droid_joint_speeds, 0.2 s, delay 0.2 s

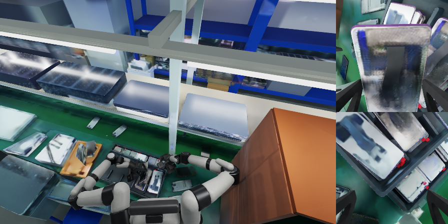R joints -66 56 -85 -116 8 8 -43, 336 -31 162, -6 49 -87, 87 45 19, 88. L joints -20 67 -32 -111 -33 -69 -39, 304 127 152, -22 -68 -70, -13 73 -67, 75. Camera -104 -43 1264, 67 -3 -74, -4 -100 0

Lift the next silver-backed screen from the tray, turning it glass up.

[0.14, -0.08, 0.17, 0.05, 0.05, -0.46, 0.06, 0.00, 0.14, -0.03, -0.01, 0.29, 0.35, -0.12, 0.28, 0.30]
